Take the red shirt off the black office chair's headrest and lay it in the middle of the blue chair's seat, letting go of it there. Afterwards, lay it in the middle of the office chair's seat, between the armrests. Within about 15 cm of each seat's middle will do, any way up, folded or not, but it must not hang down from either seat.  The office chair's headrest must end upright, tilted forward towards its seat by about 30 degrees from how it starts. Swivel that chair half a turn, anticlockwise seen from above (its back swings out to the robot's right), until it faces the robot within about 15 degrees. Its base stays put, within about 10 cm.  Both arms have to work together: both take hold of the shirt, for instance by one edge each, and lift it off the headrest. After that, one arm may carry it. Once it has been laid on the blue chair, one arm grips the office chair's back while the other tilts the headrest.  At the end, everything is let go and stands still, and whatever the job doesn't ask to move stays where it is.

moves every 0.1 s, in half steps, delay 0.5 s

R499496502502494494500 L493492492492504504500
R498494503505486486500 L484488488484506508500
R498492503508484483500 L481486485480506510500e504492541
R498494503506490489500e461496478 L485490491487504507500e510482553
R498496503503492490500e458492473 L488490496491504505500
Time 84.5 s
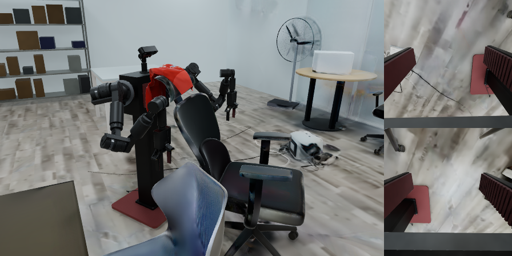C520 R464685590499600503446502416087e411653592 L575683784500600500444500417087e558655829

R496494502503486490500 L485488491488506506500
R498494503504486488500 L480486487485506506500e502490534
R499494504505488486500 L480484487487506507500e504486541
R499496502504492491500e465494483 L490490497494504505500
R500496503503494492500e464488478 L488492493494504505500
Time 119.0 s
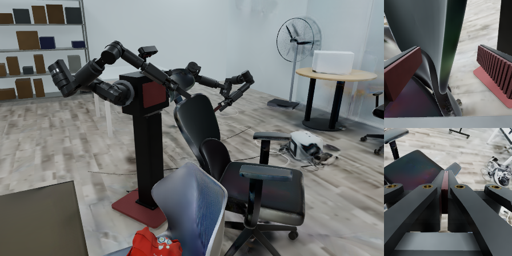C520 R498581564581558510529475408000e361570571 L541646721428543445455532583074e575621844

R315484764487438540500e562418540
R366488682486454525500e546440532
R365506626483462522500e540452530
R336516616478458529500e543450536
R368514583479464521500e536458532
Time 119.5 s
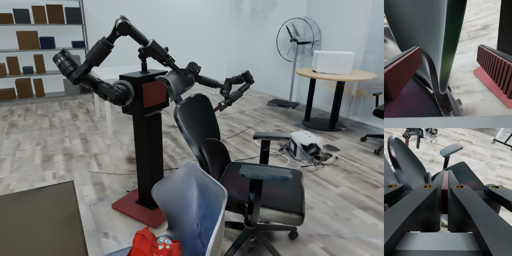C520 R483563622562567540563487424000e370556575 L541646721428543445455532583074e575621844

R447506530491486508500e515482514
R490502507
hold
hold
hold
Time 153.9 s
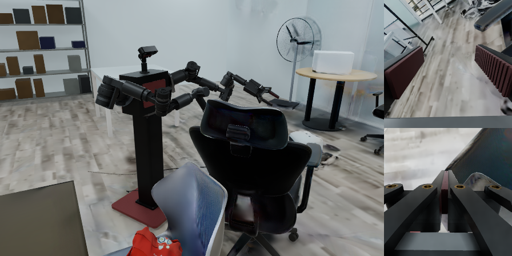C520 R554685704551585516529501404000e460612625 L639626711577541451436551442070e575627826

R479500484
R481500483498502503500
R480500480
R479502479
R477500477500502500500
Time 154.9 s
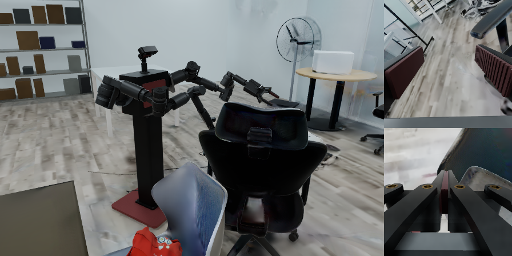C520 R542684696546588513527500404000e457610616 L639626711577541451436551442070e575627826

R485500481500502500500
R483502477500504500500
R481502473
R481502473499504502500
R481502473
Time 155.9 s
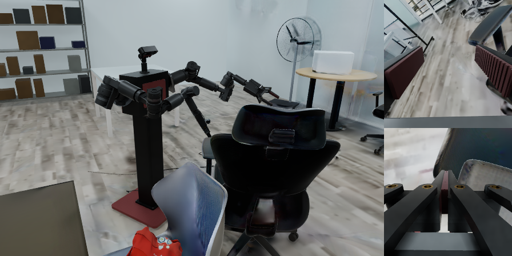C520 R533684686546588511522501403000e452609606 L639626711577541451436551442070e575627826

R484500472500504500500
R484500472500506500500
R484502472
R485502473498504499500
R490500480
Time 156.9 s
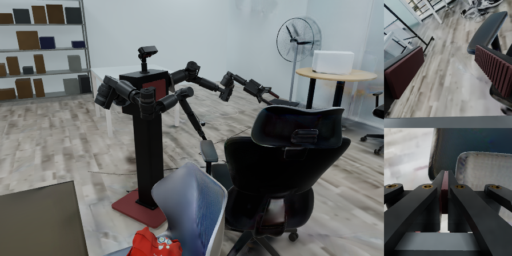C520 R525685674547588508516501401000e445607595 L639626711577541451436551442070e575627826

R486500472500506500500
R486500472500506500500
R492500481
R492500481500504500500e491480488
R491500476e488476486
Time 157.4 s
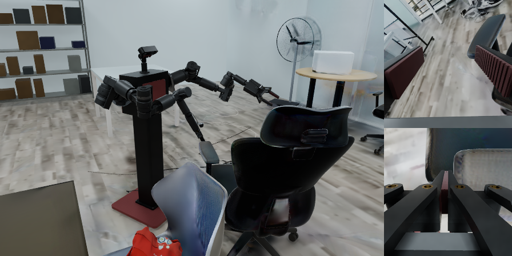C520 R522685668547588507513500401000e442604591 L639626711577541451436551442070e575627826

R490500470500504500500
R489500469500508500500
R490500470498508499500
R490500470497506500500
R491500476e487476487
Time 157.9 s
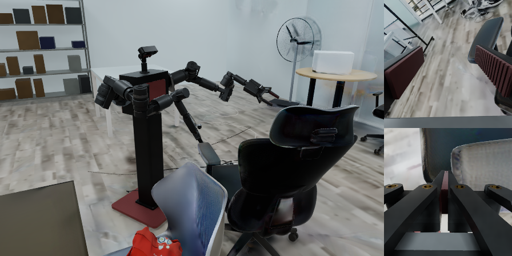C520 R519685663547588505509501400000e438601587 L639626711577541451436551442070e575627826

R491500476500506500500e485474486
R493498470500506500500
R492500468500506500500
R492500468500508500500
R492500468500508500500
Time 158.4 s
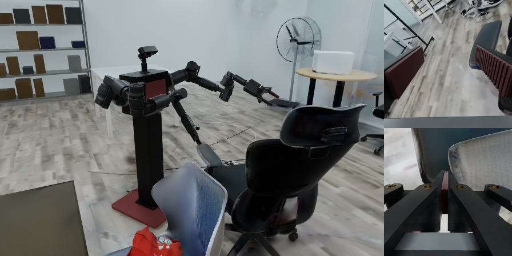C520 R516685656547588502504500400000e435598584 L639626711577541451436551442070e575627826

R492500468500506500500e483476489
R493500472500506500500e486474492
R495498474
R496498472498506499500
R496500469498508499500
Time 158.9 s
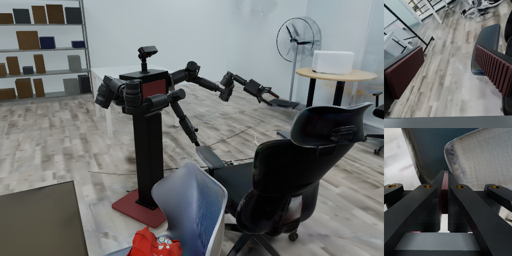C520 R514685649547588500498501400000e431594581 L639626711577541451436551442070e575627826

R494500468500506500500
R496500466500506500500e483476492
R496500466500508500500e486474495
R498498470499506502500
R498498470499506502500
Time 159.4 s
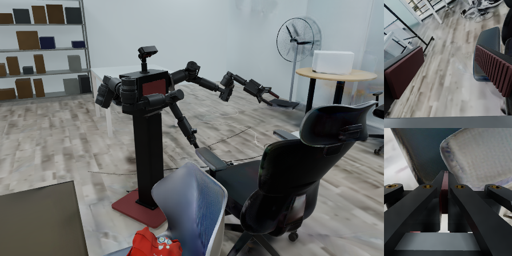C520 R512685643547588498493501400000e427590578 L639626711577541451436551442070e575627826

R500498470500506500500
R500500467498506499500
R500500467498508499500
R500500467500508500500e488480496
R502500468500506500500e485476496
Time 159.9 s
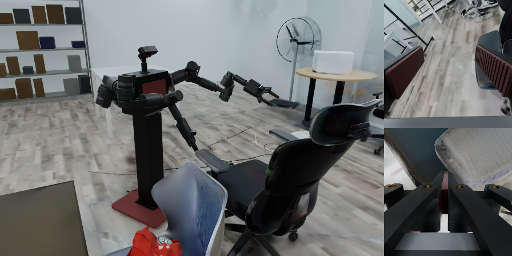C520 R511685635546588495488501401000e423587576 L639626711577541451436551442070e575627826

R502498468500506500500
R500498480
R501498478500504500500
R502500474500504500500
R503500470500506500500
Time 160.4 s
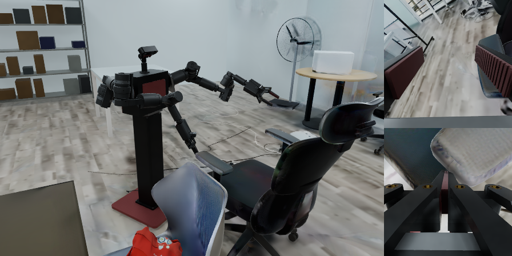C520 R511686628546588492482501402000e420585575 L639626711577541451436551442070e575627826

R504498465498508499500
R503500467498506499500e491482498
R504500468500506500500e491482498
R504498468500506500500
R502498481
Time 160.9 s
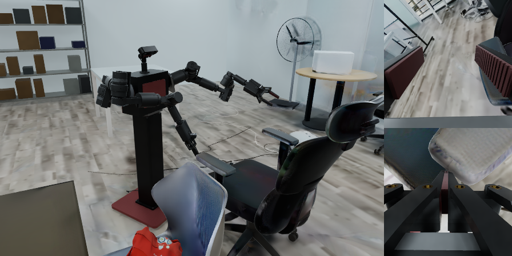C520 R511685622546588491479501402000e417582574 L639626711577541451436551442070e575627826

R504498478500504500500
R505500474500504500500
R508500470500506500500
R507500468500506500500
R507498468500506500500
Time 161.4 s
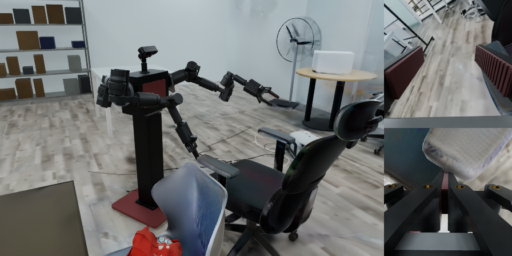C520 R511686615545588488473501404000e415580573 L639626711577541451436551442070e575627826

R506500469500506500500
R508500470500506500500
R505500481e499490502
R505500481e499488502
R508498476498502499500
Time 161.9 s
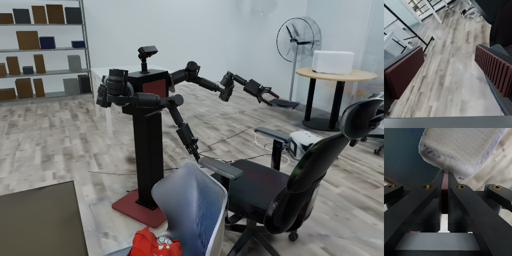C520 R513686608544589486469501405000e413580572 L639626711577541451436551442070e575627826

R512498471498506499500
R513498470
R512498471500504500500
R510498470500506500500
R509500472
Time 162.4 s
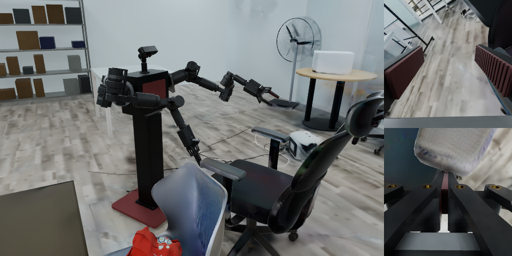C520 R514686602544589485466501406000e412579572 L639626711577541451436551442070e575627826

R507500480500504500500
R507500480
R513500477
R513500473500504500500
R513500473
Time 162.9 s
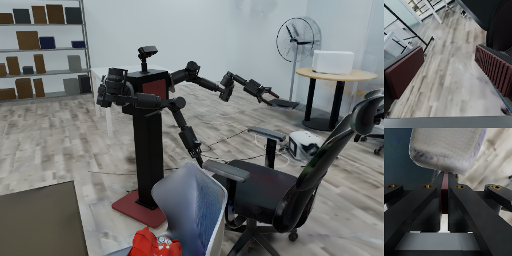C520 R516686595543589483463500407000e412579572 L639626711577541451436551442070e575627826

R515498474500504500500
R515498474
R516498472501504498500
R510500480
R487474497
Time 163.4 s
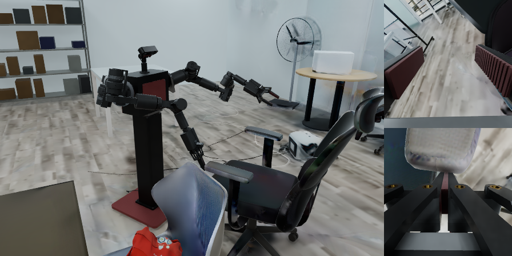C520 R519686589542589481460500408000e412579572 L639626711577541451436551442070e575627826

R466446514
R460432520
R461432518
R459432517500500500540
R460432520500500500540
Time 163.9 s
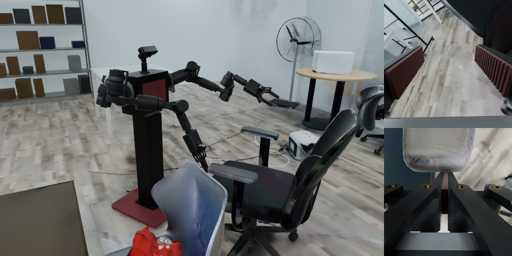C520 R521685584542589481458500409000e412580572 L639626711577541451436551442070e575627826

R479458511498500499540
R496486502498500499526
R500498500500500500512
R500500500500500500506
hold
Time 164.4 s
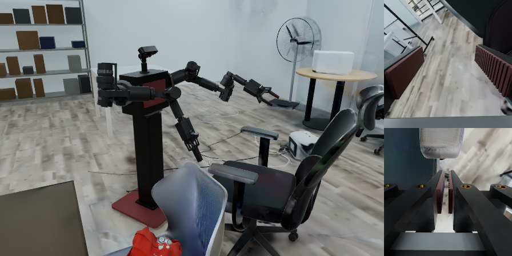C520 R511670588542589480458500409015e403573570 L639626711577541451436551442070e575627826

hold
R493496487503504500500e488498499
R471490452506516499500e462492494
R441480409510534497500e426486491
R409472375514548495500e392482493
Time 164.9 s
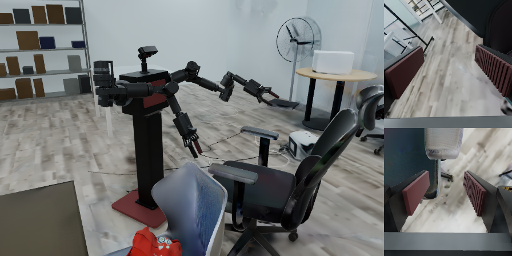C520 R510665589543588480458500409050e399571570 L639626711577541451436551442070e575627826

R383464357518558493500e366480501
R361460353523564490500e349482513
R351458363525566487500e341488527
R346460379525566484500e347494539
R353464402523562483500e359498548
R370472426519554485500e383502551
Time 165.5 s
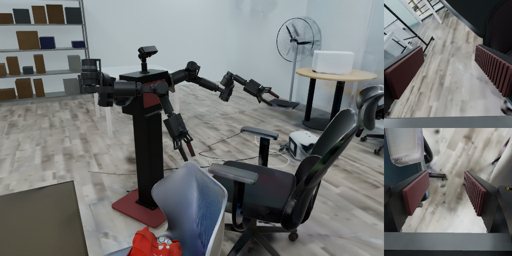C520 R496661570539589477436509424050e384568570 L639626711577541451436551442070e575627826

R399480448515540487500e413504544
R438488470509524492500e447502530
R474494488502510497500e477502513
R494498498
hold
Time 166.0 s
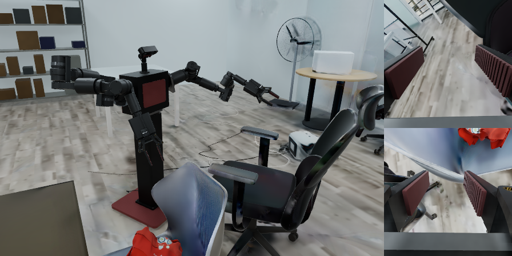C520 R459652540537590475408530474050e349566577 L639626711577541451436551442070e575627826

hold
hold
R501506486500504500500e507496498
R503528447495514504500e529488489
R504556397488524506500e558480477
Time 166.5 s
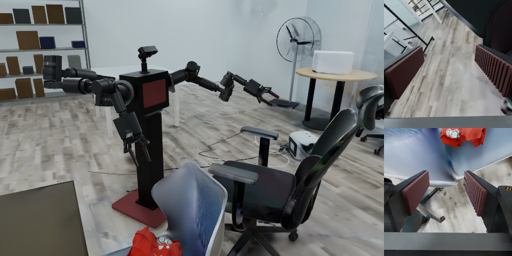C520 R448650535537589475407536490050e338566582 L639626711577541451436551442070e575627826

R498586358483530509500e585480465
R485610335477532513500e607490459
R475630332473528515500e620506456
R464644344472522516500e623528458
R452650365473512515500e615548462
R449648395479504514500e598562471
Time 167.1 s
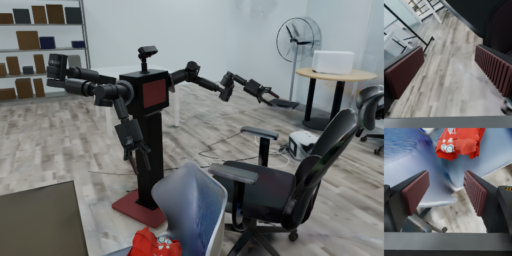C520 R449657520532588465406534501050e346564579 L639626711577541451436551442070e575627826

R449632425485500513500e578566477
R458608456490496510500e557558485
R471568478494496508500e530538493
R485528493e512516497
R496508499
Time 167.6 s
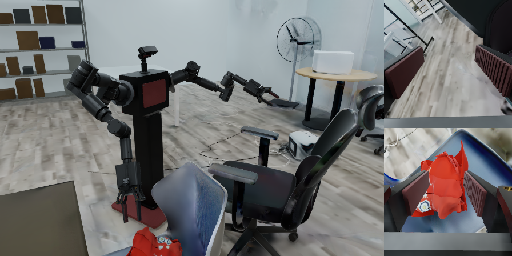C520 R442689480514579440405528515050e373569569 L639626711577541451436551442070e575627826

hold
hold
hold
hold
R500502487500500500488
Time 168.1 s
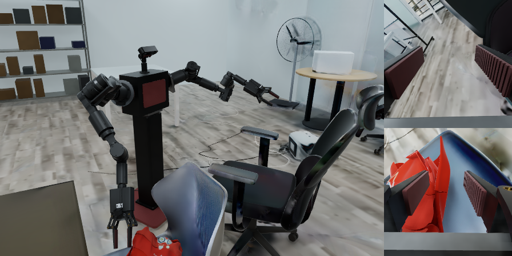C520 R434708472510576436403522512050e385579566 L639626711577541451436551442070e575627826

R498504476501500498488
R496504472501500498490
R493504472
R493506472
R495506471
R495506471
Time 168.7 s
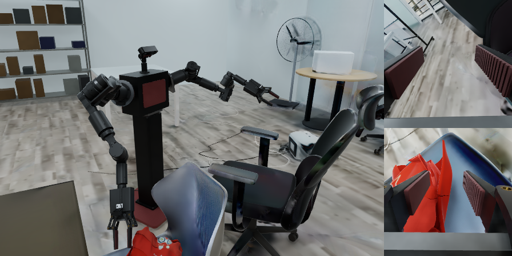C520 R435708470510576435403523511042e385580566 L639626711577541451436551442070e575627826

R495504484
R500512487
R504518485
R503524482
R503524482
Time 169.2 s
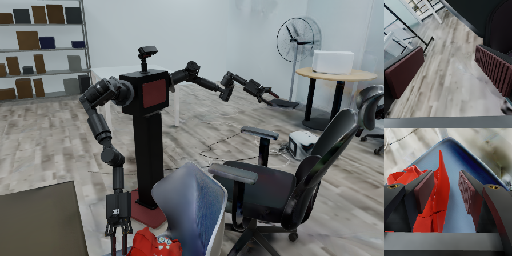C520 R433709462510576436403522511035e387584565 L639626711577541451436551442070e575627826

R501524483
R502524481
R502516491
R502516491
R502520484
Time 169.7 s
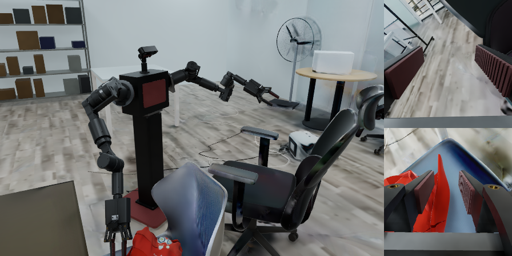C520 R433713458510576436403522511035e389589565 L639626711577541451436551442070e575627826

R502524481
R502524484
R502524484
R502522484
R500514493500502497464
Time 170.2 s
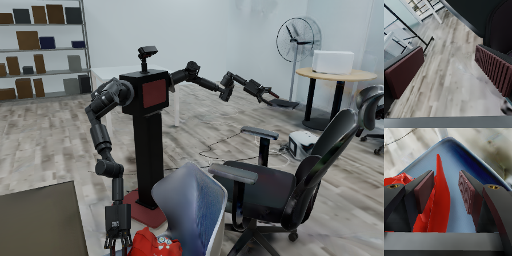C520 R434717454510576436403522510035e392597565 L639626711577541451436551442070e575627826

R500506500500502497464
R500500500500500500475
R500500500500500500484
R499502502500500500484
R500500500500500500484
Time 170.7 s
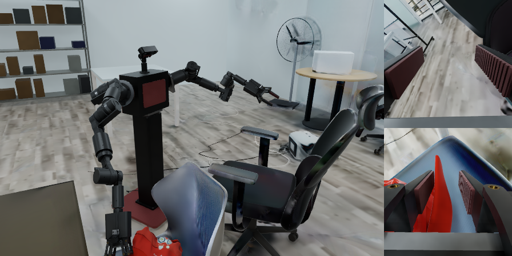C520 R435722450511576436403523511030e394607567 L639626711577541451436551442070e575627826

R500454503
R500408507
R499384504
R499384504
R502384504
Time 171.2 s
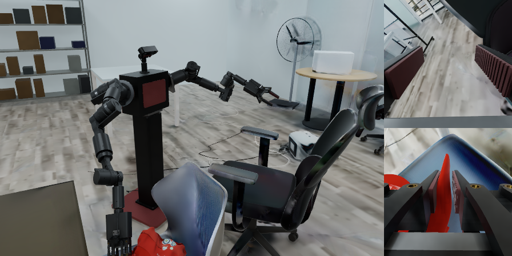C520 R436723450511576435404525512016e394605567 L639626711577541451436551442070e575627826

R502382504
R504382505
R504384505
R504384505
R504384505
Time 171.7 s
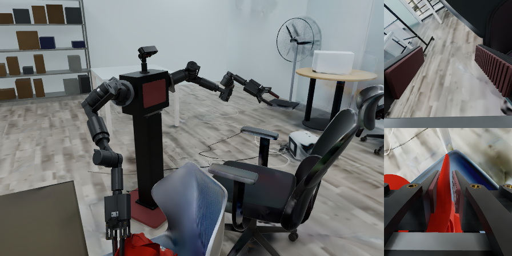C520 R436701452511576436403524511016e387587565 L639626711577541451436551442070e575627826

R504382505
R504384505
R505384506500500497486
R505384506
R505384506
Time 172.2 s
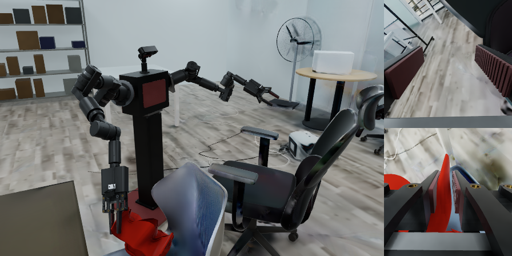C520 R435673454510576436403522511016e377572568 L639626711577541451436551442070e575627826

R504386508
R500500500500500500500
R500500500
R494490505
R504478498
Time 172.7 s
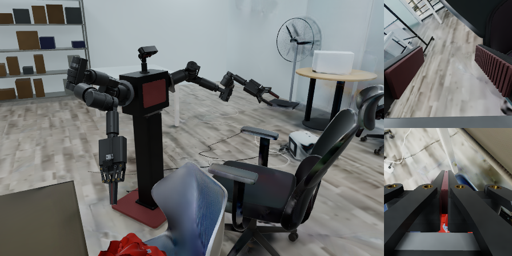C520 R436644456511576436403522511000e369566570 L639626711577541451436551442070e575627826

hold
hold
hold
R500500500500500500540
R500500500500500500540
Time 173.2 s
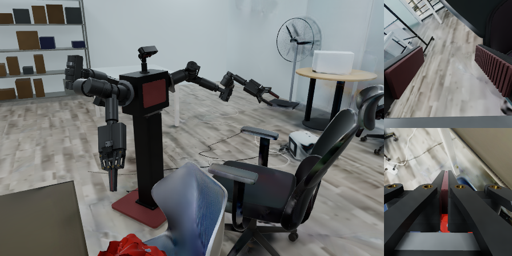C520 R436634456511576436403523510000e368565571 L639626711577541451436551442070e575627826

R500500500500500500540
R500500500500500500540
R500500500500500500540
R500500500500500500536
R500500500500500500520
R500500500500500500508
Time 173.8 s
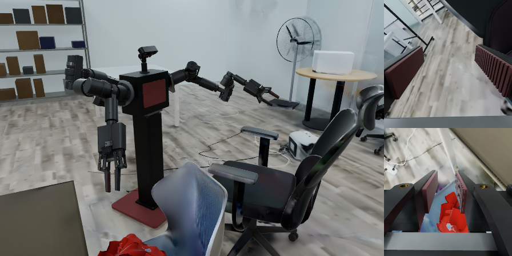C520 R436634456511576436403523510032e368565571 L639626711577541451436551442070e575627826

hold
hold
hold
hold
hold
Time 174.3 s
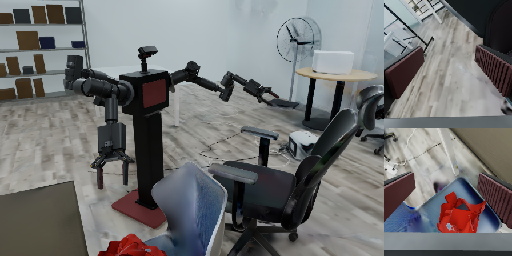C520 R436634456511576436403523510083e368565571 L639626711577541451436551442070e575627826

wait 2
R497504500499498502500e497500500
R493516500491496508500e489498504
R489534504485490516500e481496505
R488556516483482522500e473494509
R489580534483476522500e466492512
R493602562486468522500e459490514
R497622593493462520500e458490516
R496634620502460517500e461492515
R494636639507462513500e465494513
